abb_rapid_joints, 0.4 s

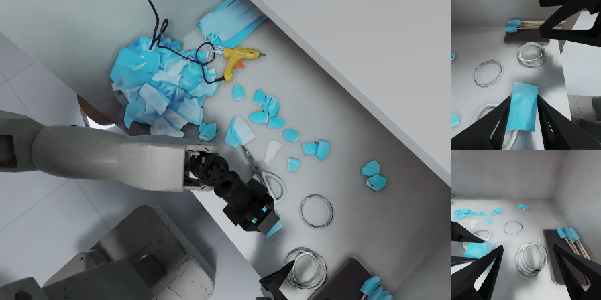R joints 32 -4 -3 126 -4 -26 0, 441 -256 112, 93 -2 -36, -1 -100 3, 89. L joints 22 26 -53 -97 5 27 42, 474 -122 49, 10 -78 -61, -99 -7 -8, 46. Torso joints -310. Base. Camera 415 -45 651, 17 18 -97, 73 -68 0
T_ROB_R: MoveAbsJ [31.7,-4.3,-3.3,126.1,-3.5,-25.6,-0.2], vmax, fine, tool0;
T_ROB_R: g_MoveTo 89.0;
T_ROB_L: MoveAbsJ [22.1,26.4,-53.0,-96.6,4.9,27.1,41.8], vmax, fine, tool0;
T_ROB_L: g_MoveTo 45.9;
Set_torso [-310.0];
Set_base [0.0,0.0,0.0];

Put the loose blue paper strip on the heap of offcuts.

T_ROB_L: MoveAbsJ [15.2,30.2,-47.6,-103.5,7.1,31.1,33.9], vmax, fine, tool0;
T_ROB_L: g_MoveTo 40.4;
